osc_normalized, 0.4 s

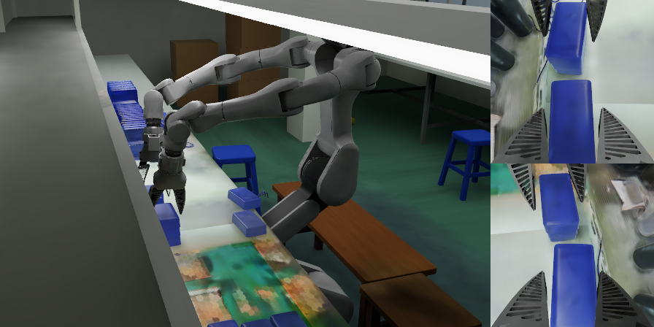R 661 -89 91, 11 36 -93, 99 -16 6, 95. L 655 78 94, 10 -29 -95, -99 0 -11, 96. Camera 941 1699 854, -31 -89 -34, -94 33 0

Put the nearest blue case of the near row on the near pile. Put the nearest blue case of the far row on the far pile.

[-0.238, -0.013, 0.111, 0.001, 0.014, 0.097, -0.61, -0.175, 0.020, 0.125, 0.000, 0.000, 0.000, -0.61]
